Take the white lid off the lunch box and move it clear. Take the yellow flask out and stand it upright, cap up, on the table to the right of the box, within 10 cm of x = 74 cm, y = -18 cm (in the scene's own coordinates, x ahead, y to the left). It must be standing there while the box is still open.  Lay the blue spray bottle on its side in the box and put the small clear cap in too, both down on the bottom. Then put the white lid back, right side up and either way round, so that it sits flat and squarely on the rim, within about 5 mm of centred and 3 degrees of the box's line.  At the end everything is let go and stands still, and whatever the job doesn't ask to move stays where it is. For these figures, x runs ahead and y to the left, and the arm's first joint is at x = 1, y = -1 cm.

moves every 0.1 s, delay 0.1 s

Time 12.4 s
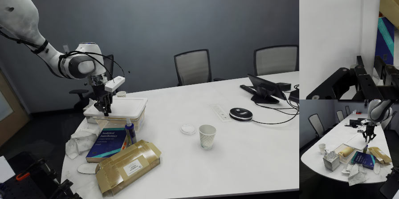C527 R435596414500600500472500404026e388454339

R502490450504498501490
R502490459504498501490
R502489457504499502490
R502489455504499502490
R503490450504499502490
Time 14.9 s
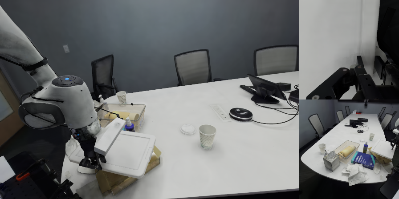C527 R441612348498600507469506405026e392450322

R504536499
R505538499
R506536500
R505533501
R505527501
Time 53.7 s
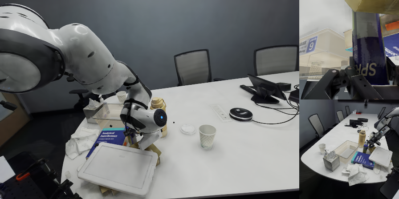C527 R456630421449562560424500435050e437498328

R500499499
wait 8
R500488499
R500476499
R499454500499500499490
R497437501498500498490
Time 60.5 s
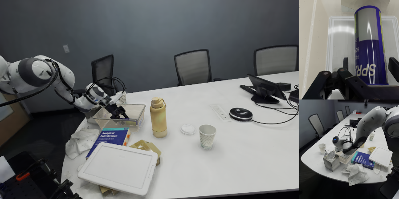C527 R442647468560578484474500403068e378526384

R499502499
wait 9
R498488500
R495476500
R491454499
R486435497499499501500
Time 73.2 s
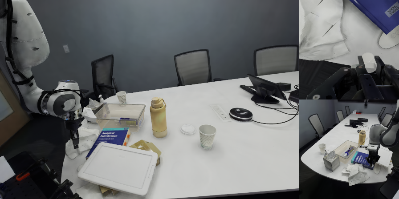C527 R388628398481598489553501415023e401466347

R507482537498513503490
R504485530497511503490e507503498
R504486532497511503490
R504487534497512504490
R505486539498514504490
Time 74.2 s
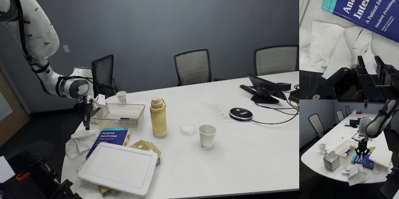C527 R397620424480598495526501404023e403469350

R500487535498511504490
R501486537498512504490
R503485542498513504490
R502487534498510504490
R503489536498511503490
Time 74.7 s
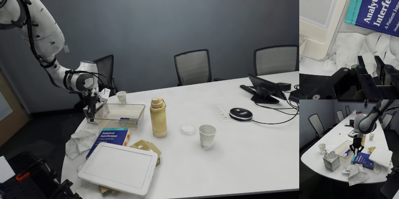C527 R400616439478598499512502401023e403473354

R504491538497512503490
R506490543497513503490
R503492535498510504490
R504495537498511504490
R505498539498512504490
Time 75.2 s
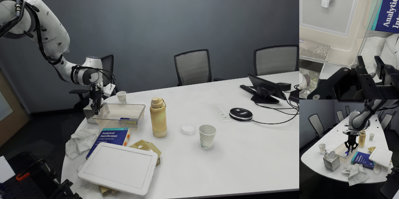C527 R404613453479598502498501400023e403478359

R506499545498513504490
R503499537498511504490
R502509536499510504490
R502518534499510504490
R503525536499510504490
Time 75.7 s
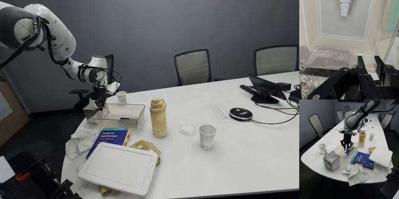C527 R407615466479598505483502401023e403487365

R502520528498507504490
R500526520498505504490
R498531513499503504490
R498537509499502504490
R498530508500501503490
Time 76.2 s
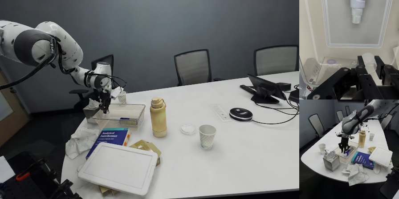C527 R409627473479598505476500403023e402499371

R498531508
R499529509
R499528508
R500522508
R500518508
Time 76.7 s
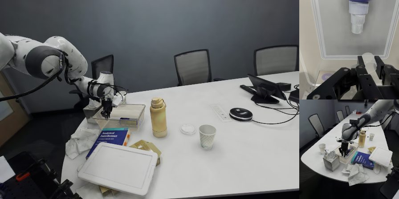C527 R408641473478597505474499403023e403509374

R501513508
R501510508
R501508507
R501504507
R501503506
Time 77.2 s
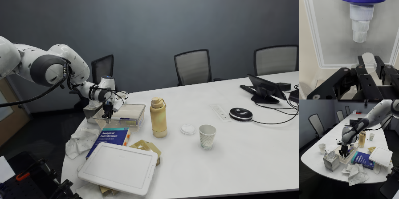C527 R408648473477597505473499404023e402515375

R501503506
R501504506
R501505506
R501503506
R501500506
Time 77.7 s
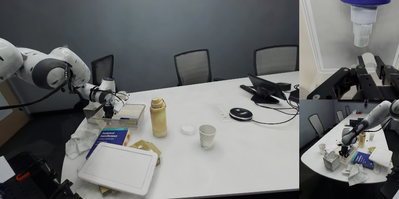C527 R408651473477597505473499404023e402518376

R501500504
R501500503
R501500503
R500500502501498501529
R500500502500499502529
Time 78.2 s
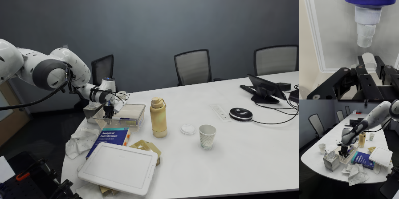C527 R408651474478597506474500403024e402519376

R500500501500499502529
R499498501500500502520
R498496501500500501511
R498495500
R498495500
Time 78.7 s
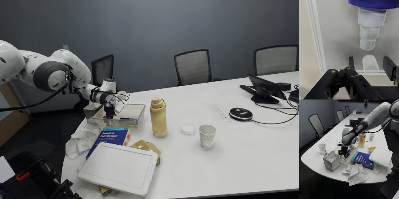C527 R409652475477597507475501403052e402520376

R499496498
R500497498
R500497497
R500497498
R500497498
R500498498
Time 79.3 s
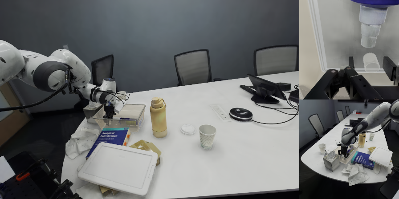C527 R408651475476597506475500403052e401520376

R500499497
R500500497
R499500497
R499500498
hold
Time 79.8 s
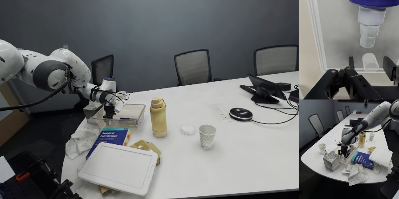C527 R408651475476597506475500403052e402520376

hold
hold
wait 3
R500488501
R500476501
R501454499
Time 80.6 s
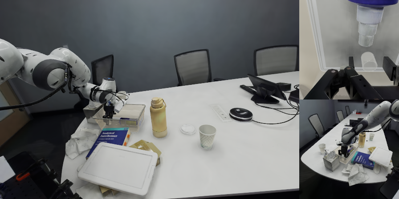C527 R408650474476597506476500403052e402517376

R501437495
R504426483
R505422470
R507429452498502500500
R509439438
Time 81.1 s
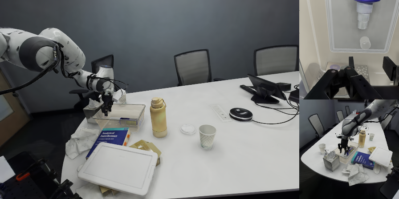C527 R411628474478597508476502403052e402500372

R508457433498501499500
R507472436
R505482442501500498500
R500489458
R501492462
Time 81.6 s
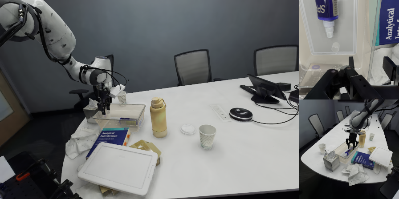C527 R417615452481598505473499404052e404479359

R502493462502498499500
R505494460503498499500
R504494469503498499500
R505493468503498499500
R505493466503498499500
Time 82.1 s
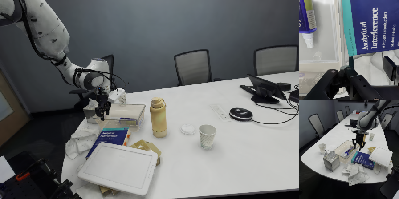C527 R420615436483598504472499404052e404471352

R507493462503498498500
R505493471503498499500
R505493470503498498500
R506493469503498498500
R508493464503498498500
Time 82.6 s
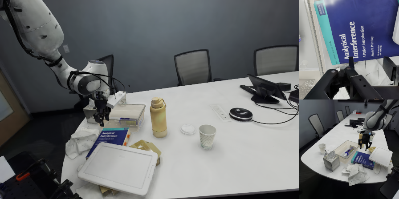C527 R423615421485599504471500404052e403465345

R506493472503498498500
R508493471503498498500
R508493469503497498500
R510493465503497498500
R508494473503497498500
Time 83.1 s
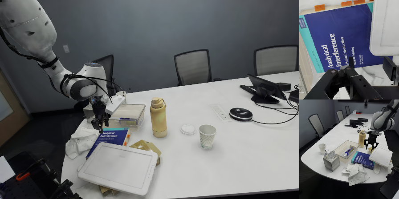C527 R427614406487599505471501404052e402461338

R508493472503498498500
R509493471503498497500
R510494467503497497500
R509494474503497497500
R510494473503497497500
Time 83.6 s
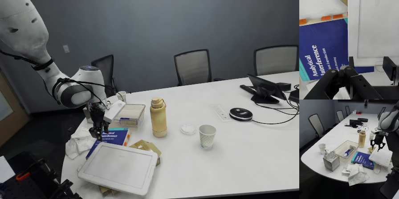C527 R430614391489599505470502405052e401457332

R511494471503497497500
R513494466503497497500
R512494474502497497500
R512494473502497497500
R513494472502497497500
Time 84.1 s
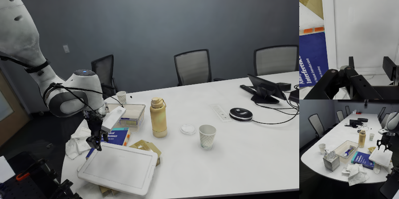C527 R433614377491599505470503405052e400454325

R515494467502497496500
R514495474502497497500
R515496472502497497500
R515497471502497496500
R517498467502497496500
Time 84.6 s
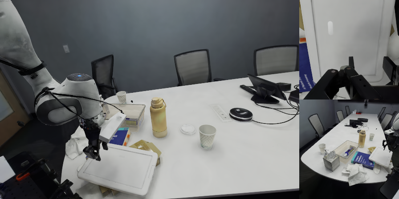C527 R437614363493600506469503405052e399452320

R515498474502497496500
R514503479502497497500
R512507485502497497500
R511510489502496498500
R511511492502496498500
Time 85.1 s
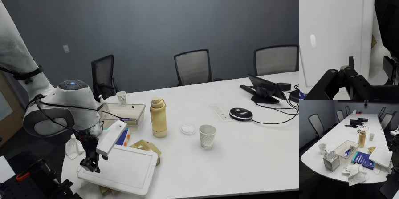C527 R439615350496600506468504405052e400452316

R511512496502496499500
R510511500502496499500
R509511503502496499500
R509511504502495499500
R510512504502495499500
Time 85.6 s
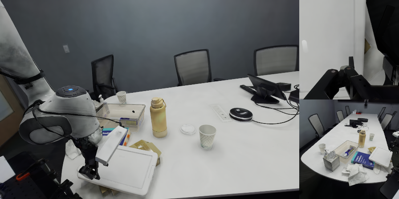C527 R440618346496600506468505405052e402453315

R510512504502495499500
R510513504502495499500
R510511506502496499500
R510509507502496499500
R510507509502495499500
